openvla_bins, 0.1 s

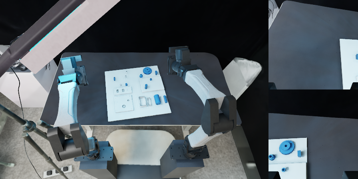R 217 -111 961, -9 -31 95, 99 -8 7, 30. L -285 -34 887, -15 -19 97, 98 -18 12, 35. Camera 917, 0 -55 -84

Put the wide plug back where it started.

135 138 123 124 130 130 103 128 128 128 128 128 128 117
